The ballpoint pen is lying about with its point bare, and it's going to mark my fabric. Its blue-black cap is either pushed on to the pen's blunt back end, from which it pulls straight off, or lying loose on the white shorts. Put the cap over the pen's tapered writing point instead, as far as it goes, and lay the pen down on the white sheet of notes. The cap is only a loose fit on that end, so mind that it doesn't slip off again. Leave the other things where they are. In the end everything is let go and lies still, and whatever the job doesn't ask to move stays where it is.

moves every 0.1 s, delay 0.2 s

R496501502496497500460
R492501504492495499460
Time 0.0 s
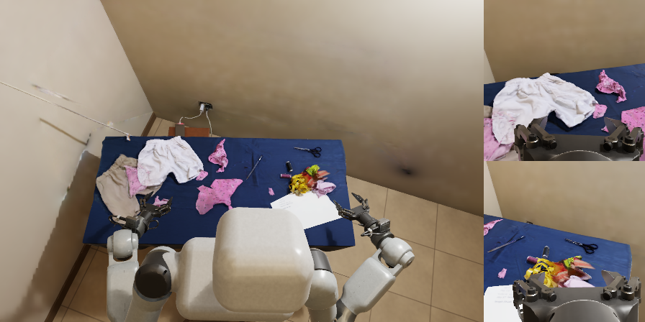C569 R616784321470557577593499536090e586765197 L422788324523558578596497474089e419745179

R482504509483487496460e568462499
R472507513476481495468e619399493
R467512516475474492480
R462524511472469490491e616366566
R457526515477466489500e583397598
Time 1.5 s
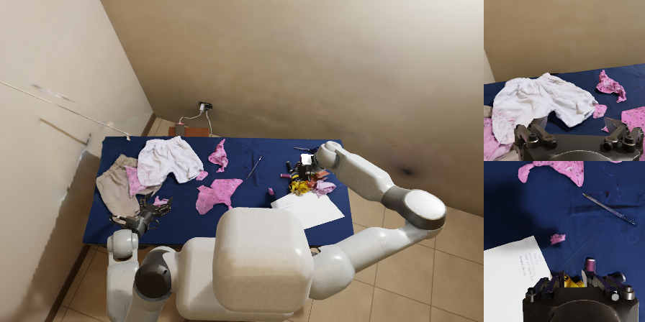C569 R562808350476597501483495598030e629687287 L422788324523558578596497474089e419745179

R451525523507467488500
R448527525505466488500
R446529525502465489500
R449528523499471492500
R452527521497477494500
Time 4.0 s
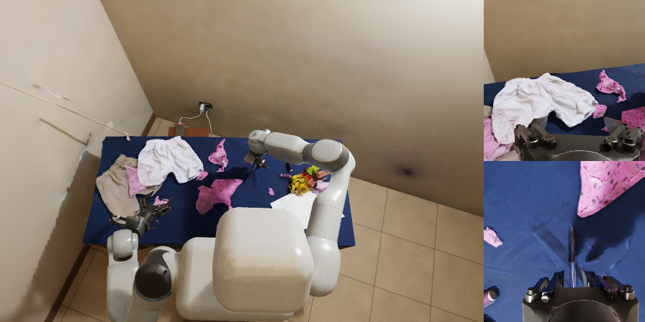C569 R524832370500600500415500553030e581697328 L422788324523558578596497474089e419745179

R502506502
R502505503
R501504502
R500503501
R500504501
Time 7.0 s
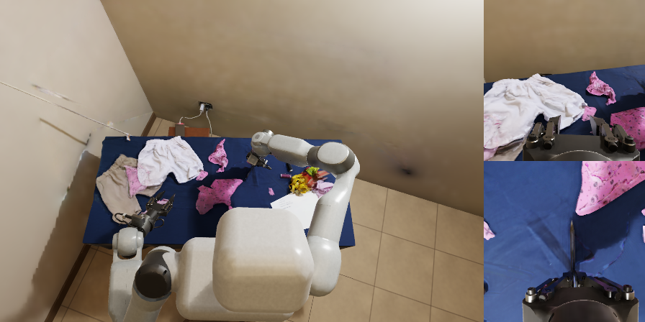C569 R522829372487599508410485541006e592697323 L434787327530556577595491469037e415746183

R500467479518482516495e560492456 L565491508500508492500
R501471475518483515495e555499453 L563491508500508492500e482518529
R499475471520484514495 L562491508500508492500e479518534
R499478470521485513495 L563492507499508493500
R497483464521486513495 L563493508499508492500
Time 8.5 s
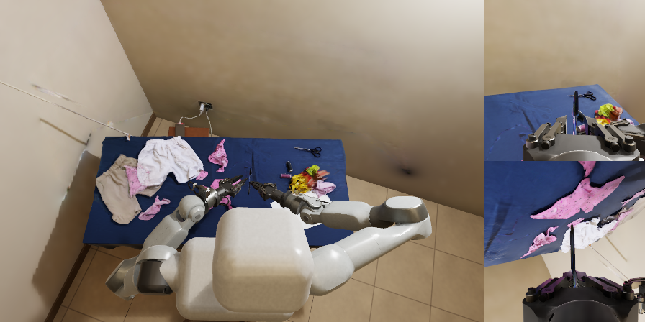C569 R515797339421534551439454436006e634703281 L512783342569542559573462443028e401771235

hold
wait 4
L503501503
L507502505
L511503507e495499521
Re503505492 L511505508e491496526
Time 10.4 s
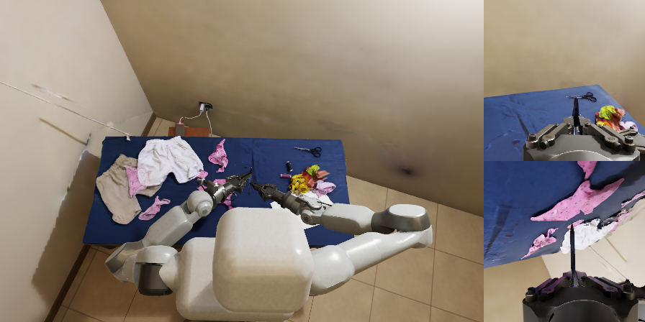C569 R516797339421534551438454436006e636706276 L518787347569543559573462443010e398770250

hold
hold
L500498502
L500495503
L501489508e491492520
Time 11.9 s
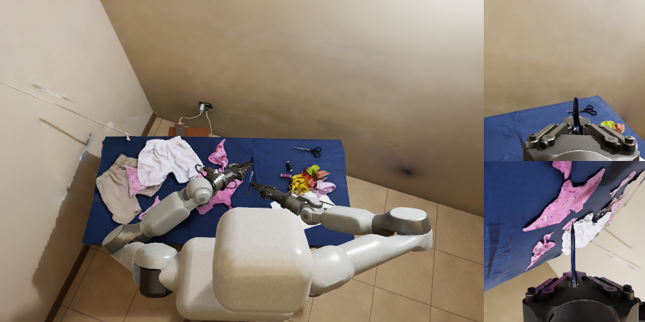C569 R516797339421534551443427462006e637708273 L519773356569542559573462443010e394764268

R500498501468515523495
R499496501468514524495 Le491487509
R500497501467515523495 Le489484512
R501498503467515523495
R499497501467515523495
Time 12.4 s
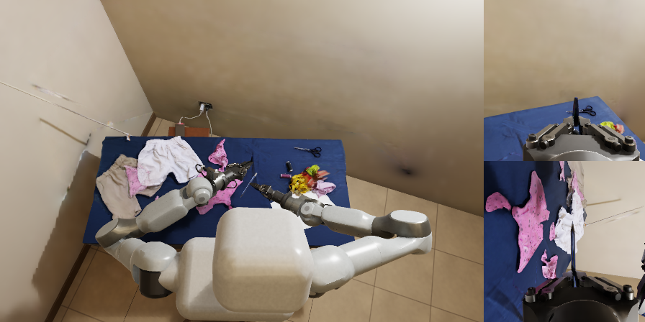C569 R516798339422535552479407530006e638710271 L519773356569543559573462443010e390758272

R500498502468515523495
R499497501468515523495 Le491485511
R500498501467515523495 Le490483512
R499496501467515524495
R499497501468515523495
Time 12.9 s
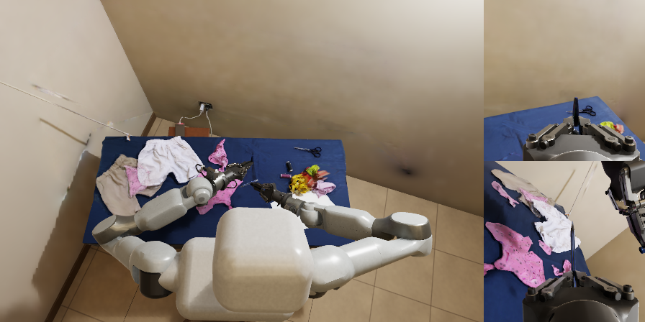C569 R516798339422535552529446579006e638711270 L519773356569543559573462442010e388755275

R499497501468514523495
R499496501468514523495 L499502499e494489506
R500496503469515522495 L499502499e493489506
R499496502475512519495 L499505497
R499496502480509515495 L500507495
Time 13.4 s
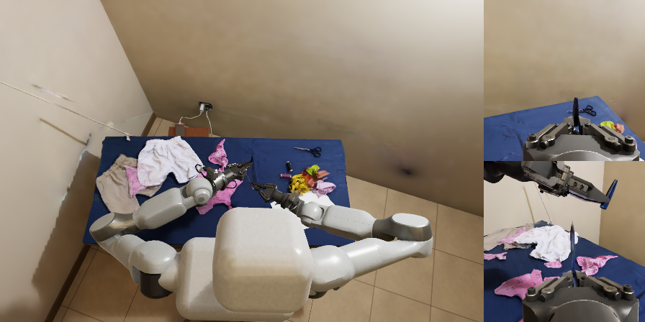C569 R516798339422536552560519577006e638711269 L519774356569543559573462443010e387753276

R500497502487506510495 L500507495
R501496503493504506495 L500507494
R501497503497502503495 L499505496
R500497503 L500503497
R500498502
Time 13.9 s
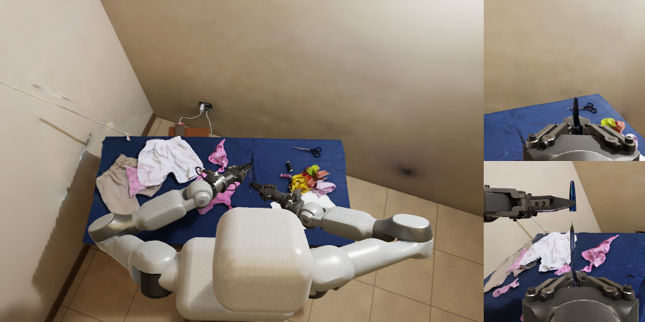C569 R516798339422535551562546564006e638711269 L519777354569543559573462443010e386752276

R500498502
R500498503
R500497503
R501498502
hold
hold
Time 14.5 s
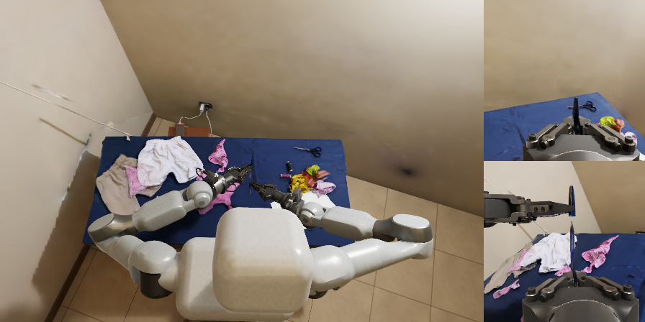C569 R516797340422534552562546564006e638711269 L519777354569543559573462443010e386752275

hold
L498502500
L497503500
R500498502 L498504498
R500497503 L499506497
R500495503 L500506496
R500494504 L500506496
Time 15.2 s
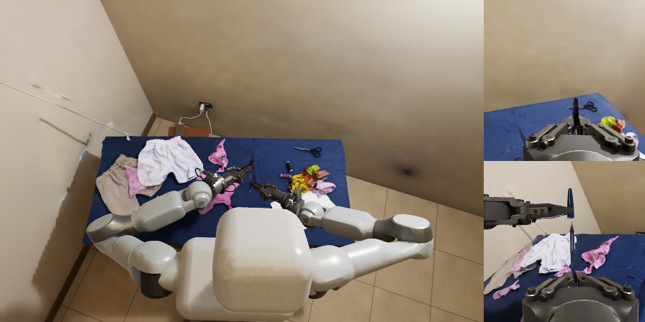C569 R516797340422534552562546564006e639711268 L518778353569542559573462442010e385751275

R499493504 L499506497
R499493504 L499506496
R500494504 L500507496
R500494505 L500507496
R500494505 L500506496
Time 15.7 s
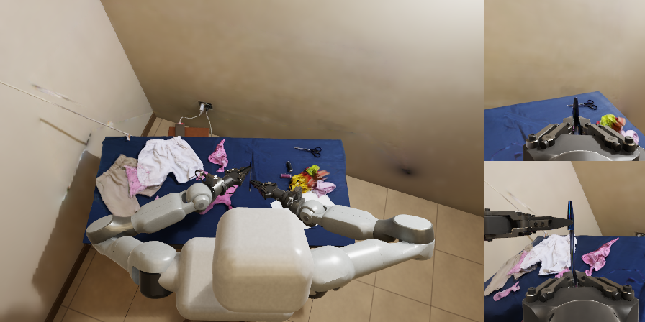C569 R516795341422534552562546564006e639710268 L518780352569542559573462443010e385751273

R500494504 L500505496
R501494504 L500504497
R500494504 L500503499
R500494505
R500494505
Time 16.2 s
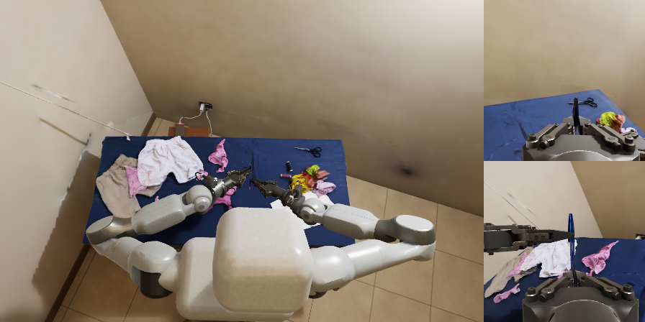C569 R516793343422534552562546564006e639709267 L518781351569542559573462443010e384752273

R500494505
R501494505
R501494505
R501494505
R500494505
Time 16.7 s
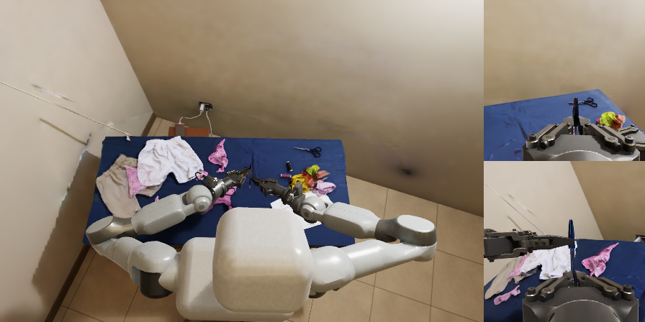C569 R516791344421535551562546564006e639709267 L518782351569542559573462443010e384752273

R500494505
R500494505
R500494505
R500494505
R500500500500500500495 L500500500
R500500500 L500500500
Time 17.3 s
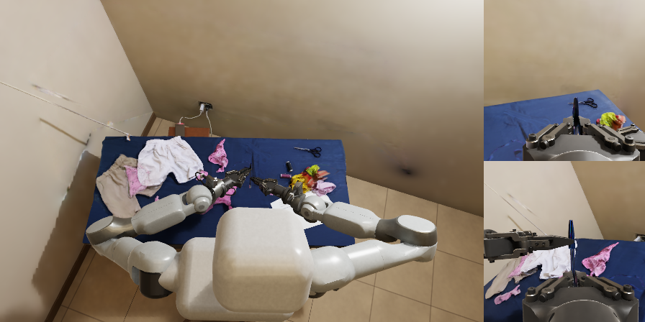C569 R516791344421535551562546564006e639709267 L518781351569542559573462443010e384752273

hold
hold
L500500500500500500518
L500500500500500500518
L500500500500500500515
R500504496
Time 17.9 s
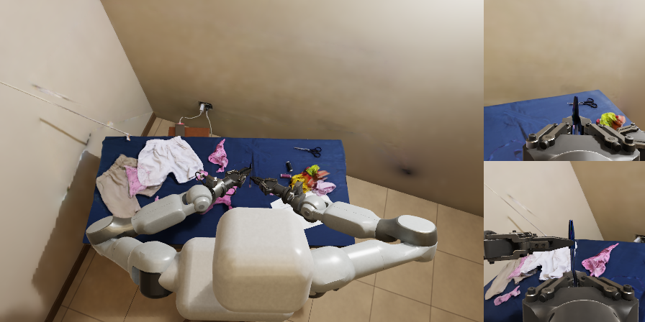C569 R516790345422534552562546564006e639709267 L518782351569543559573462443023e384752273

R500504496
R500503497
R499502498
R499502498 L496496497
R500501499 L491494494
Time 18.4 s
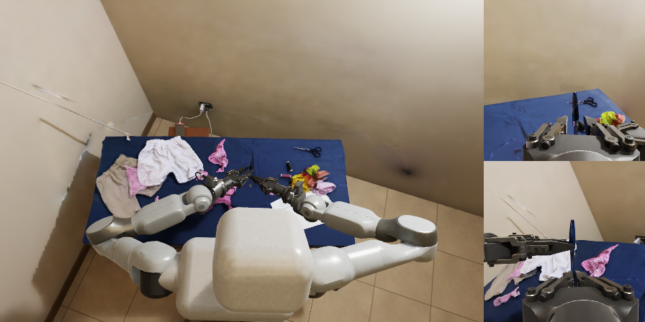C569 R516790345422535551562546564006e639708266 L518782351569543559573462443027e383750272

R505504496495502499495 L480489487
R510507494491503499495 L472485483
R522511490483508498495 L466484483
R533516486476511496495 L464484484
R538513484474514495495 L465487488
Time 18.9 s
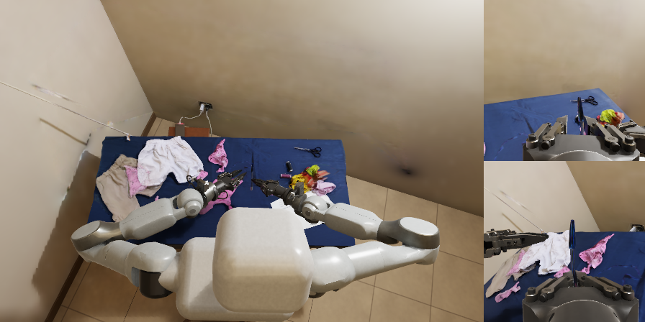C569 R520796341425545548566554552006e640707262 L507777345569542559573462443027e375740265

R541512486474517494495 L469489491e480460477
R540511484475519494495 L478494495e488472483
R540512485476520493495 L486496498
R539513483477521492495 L494498499
R539513484479522491495
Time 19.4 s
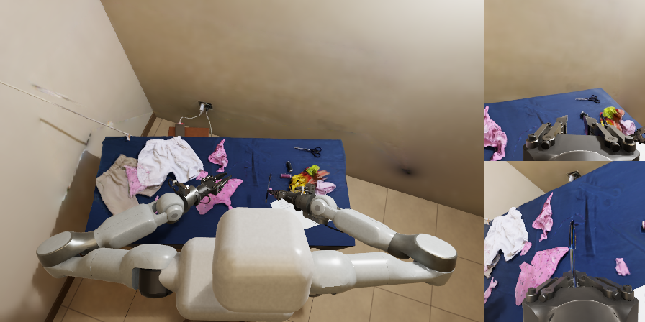C569 R541806330447576537581558498006e642702251 L493772341569542559573462443027e365723256

R538513483480523491495
R538514483481523490495
R536517483483524489495
R535519483484525488495
R534523482485525487495
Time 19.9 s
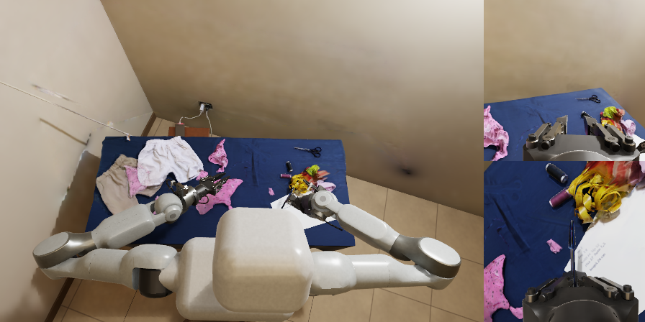C569 R561814320474594523578535448006e642702250 L492772341569542559573462443027e365721255

R533526482486525486495
R525530483489519488495
R519532487492514491495
R511528490495507495495
R505522495
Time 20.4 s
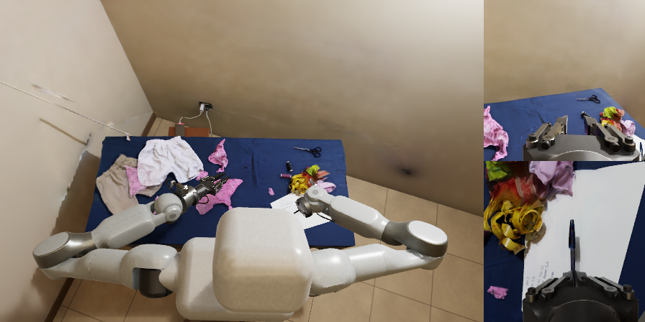C569 R579829311504600505549502413006e641705263 L492772341569542559573462443027e365721255

R501511498
R501504499
hold
hold
R501502500
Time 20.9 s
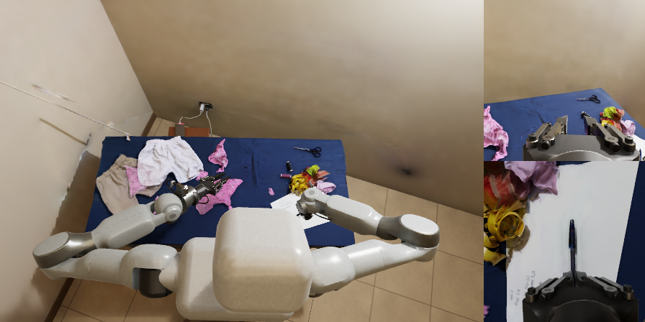C569 R580834310506600503548500412006e639707267 L492772341569542559573462443027e365721255

R501504501
R500504500
R500504500
R500505500e500508497
R501504500e500508495
R501504498
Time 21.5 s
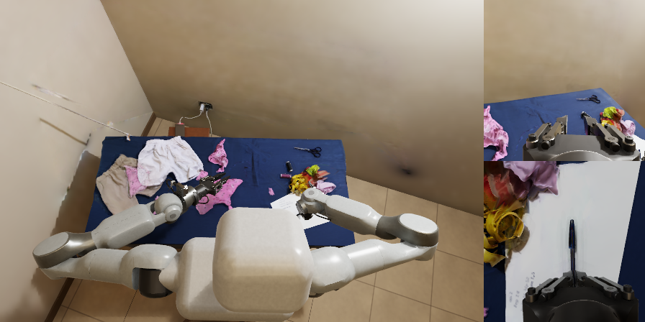C569 R581836311506600503548500412006e639708267 L492772341569542559573462443027e365721255

R502505499
R502504499
R501504500
R500500500
hold
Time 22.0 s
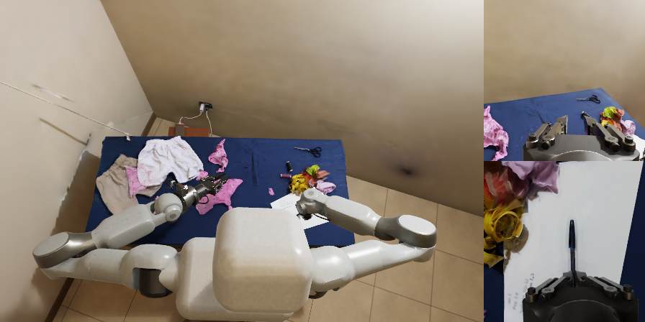C569 R581837310505600503548500412006e639710267 L492772341569542559573462443027e365721255

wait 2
R500500500500500500519
R500499500500500500519
R500499500500500500515
hold
R500490500
R500481500e503498486
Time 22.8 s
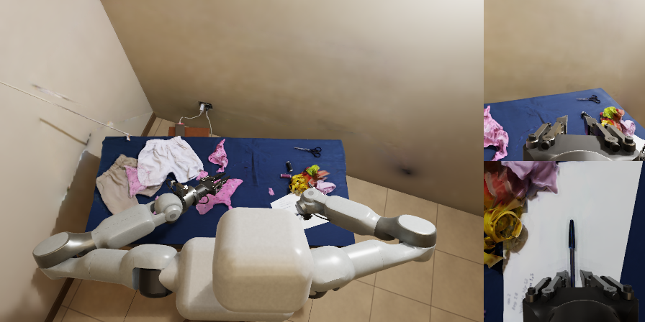C569 R581837310506600503548500412024e639709266 L492772341569542559573462443027e365721255

R496465501e505494481
R493456497
R489450497
R488449499
R492469501
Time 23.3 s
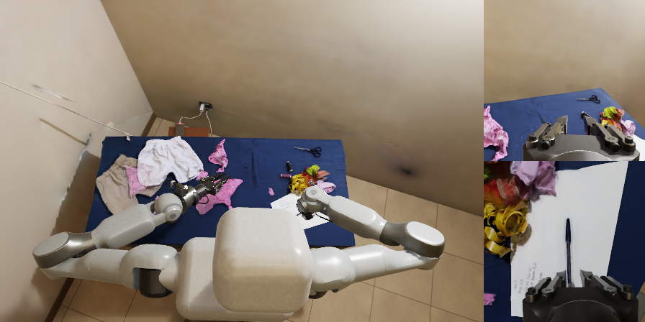C569 R579823308506600501548498412024e641707261 L492772341569542559573462443027e365721255

R497489504
R500498501
hold
hold
hold
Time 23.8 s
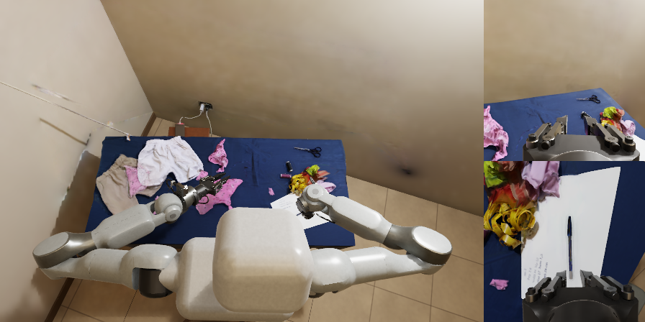C569 R576813308506600503548500412024e641705258 L492772341569542559573462443027e365721255

hold
hold
hold
hold
hold
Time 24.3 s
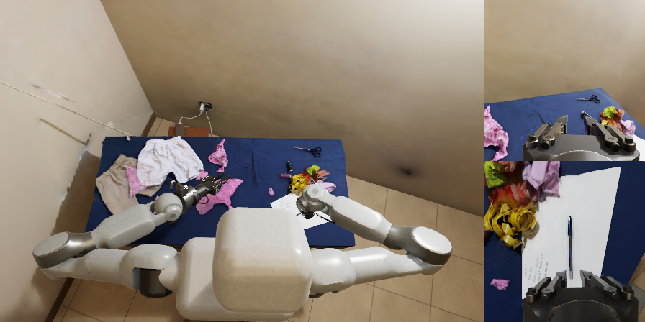C569 R576812308506600503548500412024e641705258 L492772341569542559573462443027e365721255

hold
hold
hold
hold
hold
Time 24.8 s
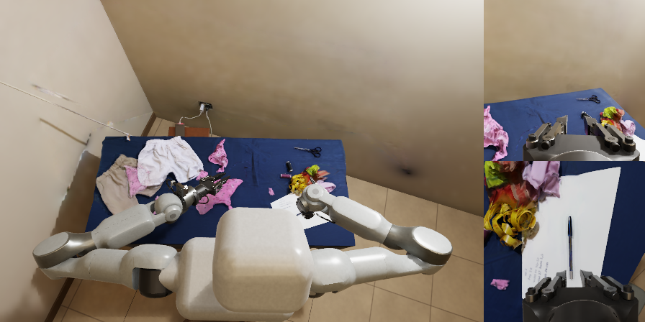C569 R576812308506600503548500412024e641705258 L492772341569542559573462443027e365721255

done
